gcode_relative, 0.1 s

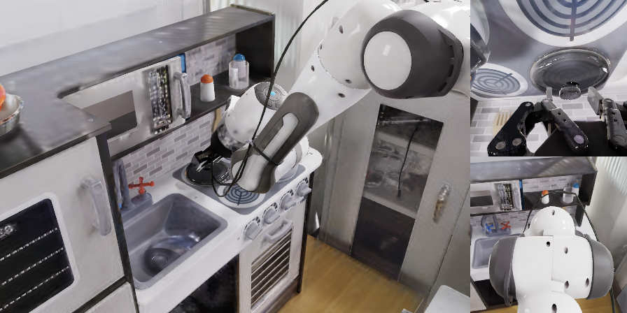R 762 -130 107, 63 -8 -77, 13 99 0, 56. Camera 82 531 737, 56 -63 -54, -75 -66 -1

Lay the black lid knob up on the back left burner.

G91 G1 X-2.2 Y0.4 Z2.2 A0.0 B0.0 C0.0 S56.1
